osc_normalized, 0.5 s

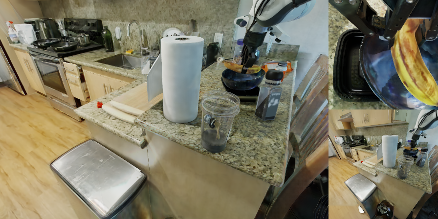R 650 -138 122, 17 -12 -98, 68 -71 20, 32. Camera 259 585 378, 69 -50 -52, -60 -80 -2

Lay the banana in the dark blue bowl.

[0.001, -0.001, -0.002, 0.000, 0.000, 0.000, 0.28]
